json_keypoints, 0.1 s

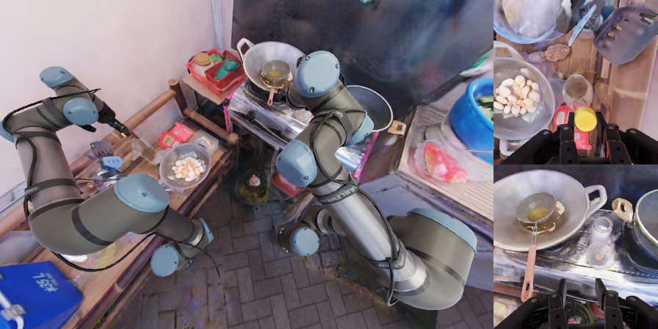R 497 -258 543, 54 -28 -79, -48 -88 -2, 44. L 590 511 305, 0 -1 -100, 57 82 -1, 32. Camera 85 -8 984, 38 -9 -92, -11 -99 5
{"right": {"points": [432.4, -224.5, 638.5, 512.6, -229.9, 543.8, 481.7, -286.5, 542.8]}, "left": {"points": [590.4, 511.5, 424.9, 605.0, 532.2, 304.8, 575.3, 489.4, 305.1]}}

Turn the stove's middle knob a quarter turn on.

{"right": {"points": [354.5, -269.3, 597.7, 435.4, -284.5, 504.7, 400.4, -338.4, 505.2]}, "left": {"points": [590.2, 511.6, 425.1, 595.8, 519.3, 305.1, 584.2, 502.5, 305.2]}}
